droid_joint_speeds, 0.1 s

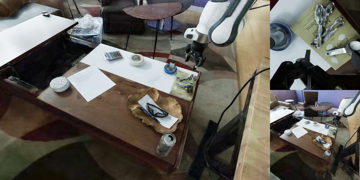R joints -33 51 2 -124 -26 177 -61, 438 -222 172, 1 -1 -100, -82 57 -2, 76. Camera 327 507 696, 37 -53 -76, -80 -60 3

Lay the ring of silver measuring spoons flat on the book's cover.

[-0.02, 0.00, 0.02, 0.02, 0.02, -0.04, -0.01, 0.00]
